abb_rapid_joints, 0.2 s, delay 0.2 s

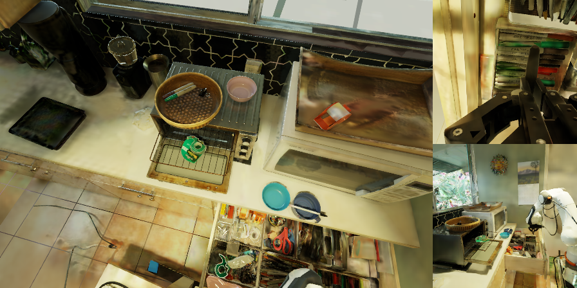R joints -40 28 -18 -117 7 162 16, 341 -579 -22, 6 -30 -95, 98 22 -1, 11. Camera 362 -122 882, 43 16 -89, 34 -94 0
MoveAbsJ [-40.1,28.3,-18.1,-116.8,6.6,161.6,16.0], vmax, fine, tool0;
g_MoveTo 11.1;

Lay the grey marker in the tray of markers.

MoveAbsJ [-43.3,47.2,-15.8,-103.2,10.5,167.2,19.5], vmax, fine, tool0;
g_MoveTo 0.5;
